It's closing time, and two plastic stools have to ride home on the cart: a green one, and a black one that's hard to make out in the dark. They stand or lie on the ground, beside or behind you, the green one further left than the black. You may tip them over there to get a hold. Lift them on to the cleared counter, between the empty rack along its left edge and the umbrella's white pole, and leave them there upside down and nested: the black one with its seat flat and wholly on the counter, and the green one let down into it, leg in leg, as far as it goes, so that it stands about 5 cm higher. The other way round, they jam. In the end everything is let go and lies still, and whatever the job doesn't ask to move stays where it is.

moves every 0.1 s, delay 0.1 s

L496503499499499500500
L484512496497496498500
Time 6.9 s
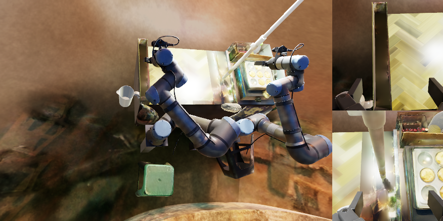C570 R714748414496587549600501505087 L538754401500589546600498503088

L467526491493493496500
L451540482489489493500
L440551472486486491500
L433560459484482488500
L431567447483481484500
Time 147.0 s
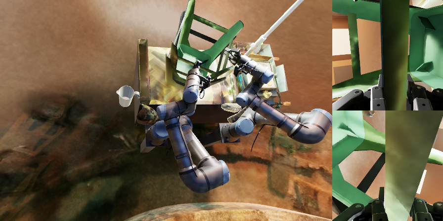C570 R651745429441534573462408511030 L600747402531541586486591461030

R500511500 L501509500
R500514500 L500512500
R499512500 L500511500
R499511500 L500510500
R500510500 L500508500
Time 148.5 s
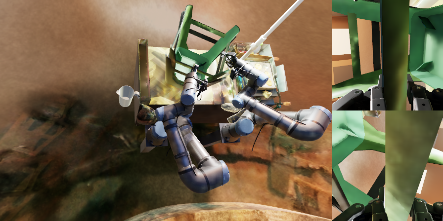C570 R651755429441534573462408511030 L600757402531541586486591461030

R500504499 L500503500
R500503499
R499503500 L500501500
R499503500 L500501500
R499504500 L500502500
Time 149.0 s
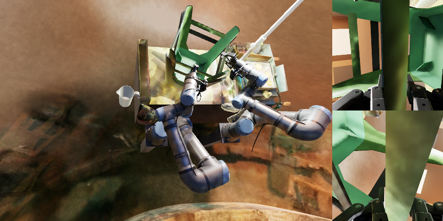C570 R651756429441534573462408511030 L600758402531541586486591462030

R500504500 L501502500
R500504500 L500503500
R500504500 L500503500
R499504499 L500503500
R500504500
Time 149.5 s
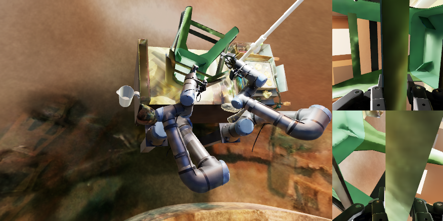C570 R651757429441534573462408512030 L600759402531541586486591462030

R500503500 L500501500
R500502500
hold
hold
hold
R500501500500500500520 L501500500501500500522
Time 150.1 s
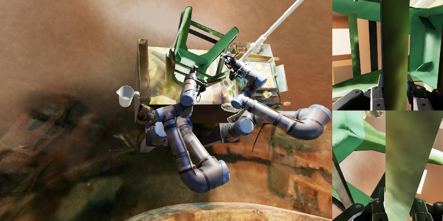C570 R651758429441534573462408511030 L600760402531541586486591462030

R500501500500500500520 L501500500501500500522
R500501500500500500520 L500500500500500500522
R500502500500500500514 L499500500499500500516
hold
hold
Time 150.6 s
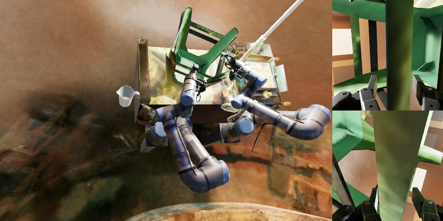C570 R651758429440533573462408511050 L600760402531541586486591461052

hold
hold
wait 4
R503498496 L500500498499500501500
R507496491 L499499497498500501500
R510494488 L499498495497500501500
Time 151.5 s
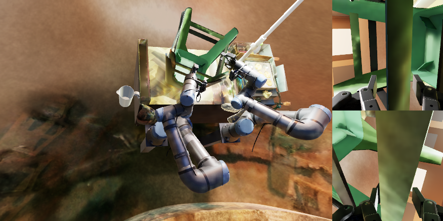C570 R651758428440533573462408511050 L600760402531542585486591461052

R510494489 L498498496497500501500
R510493489 L499497496496500502500
R510492489 L498497496496500502500
R510491489 L498496495496500501500
R509491490 L498498495496500501500
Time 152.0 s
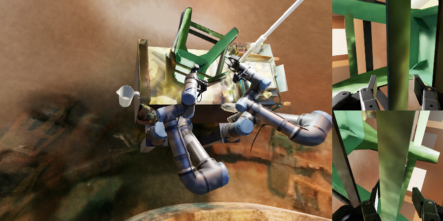C570 R656755423440533573462408511050 L600759400530547583484588455052

R509491490 L498497495497500501500
R508493492 L499498496497500502500
R505490495 L498496496497500502500
R503487497 L499495496495500502500
R502482498 L497495495495500502500
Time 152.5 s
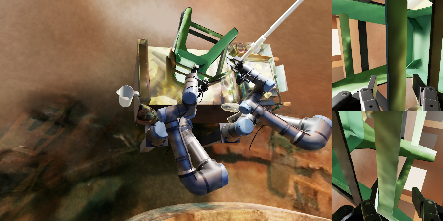C570 R659751419440534573462408511050 L599758398529553580482585451052

R502482498 L498495494494500502500
R502481498 L498496494494500502500
R502485499 L499496496496500501500
R501485499 L498494496495500502500
R500485500 L497491494493500502500
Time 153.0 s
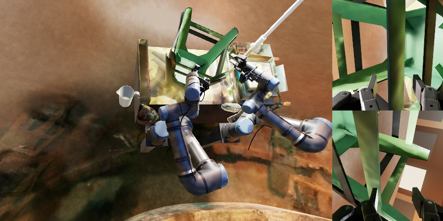C570 R659745419440534573462408511050 L598756395527560575479580444052

R500481500 L497488492490500503500
R501482500 L497489493491500503500
R501488500 L498487495494500503500
R501494500 L499486497496500502500
R501497500 L499485499
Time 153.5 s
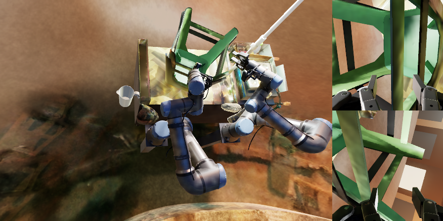C570 R659739418440533573462408511050 L597751392524570568476572435052

R501497500 L500486499497500500500
R501498500 L499487499
L500489499498500500500
L499490500498500501500
L500491500
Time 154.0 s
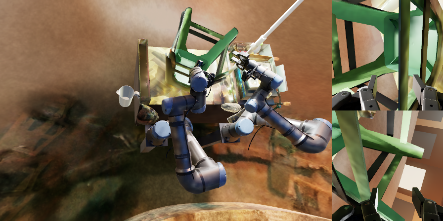C570 R659738419440533573462408511050 L597745391523572565476569432052

L499494500
L500495500
L500494500
L500492500
L500494501
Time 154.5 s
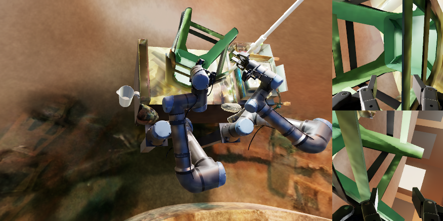C570 R660738418440533573462408511050 L597742391523573565475568432052

L500494501
L500495501
L499495500
L500496501
L500496501
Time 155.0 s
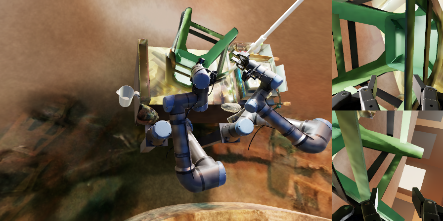C570 R660738418440533573462408511050 L597740391523573565475568431052

L500497501
L499497501
L500497501
L500496501
L500497501
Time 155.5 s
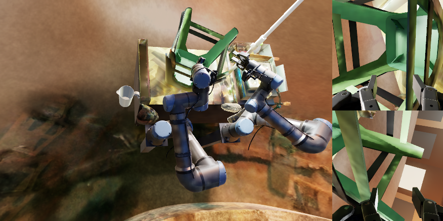C570 R660738418440533573462408511050 L597739391523573565475568432052

L500497500
L500497501
L500497501
L500497501
L500497500
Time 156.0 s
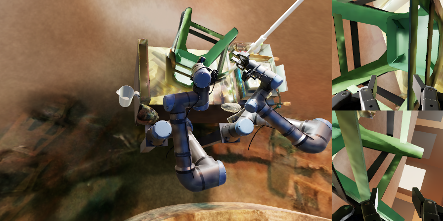C570 R660738418440533573462408511050 L597737391523573565475568432052

L500498500
hold
hold
hold
hold
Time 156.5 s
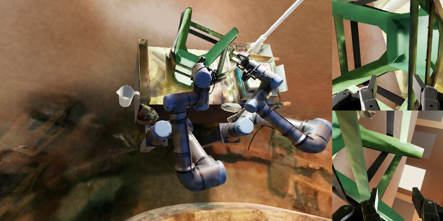C570 R660738418440533573462408511050 L597737391523573564475568432052

hold
hold
hold
hold
hold
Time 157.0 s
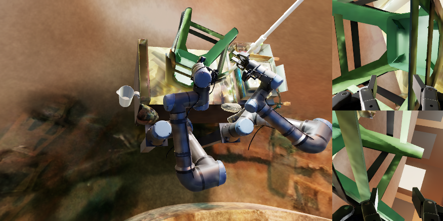C570 R660738418440533573462408511050 L597737391523573564475568431052

hold
hold
hold
hold
hold
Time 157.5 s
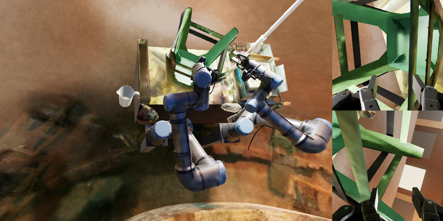C570 R660738418440533573462408511050 L597737391523573564475568431052

done
